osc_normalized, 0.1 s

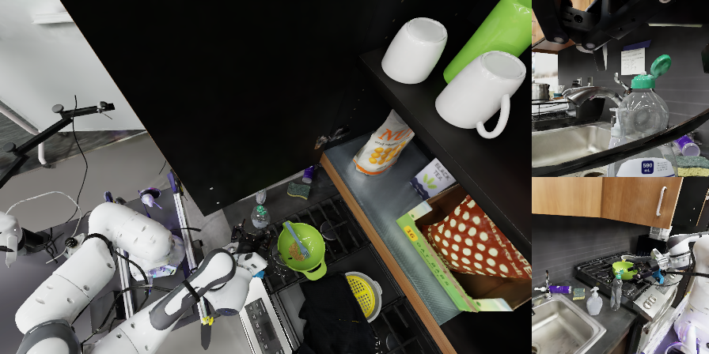R 371 -44 363, 54 76 -35, 81 -59 -2, 88. Camera 293 -342 1357, 17 42 -89, 93 -37 0

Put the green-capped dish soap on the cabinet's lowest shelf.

[0.001, 0.011, -0.025, 0.011, -0.014, -0.002, -1.00]
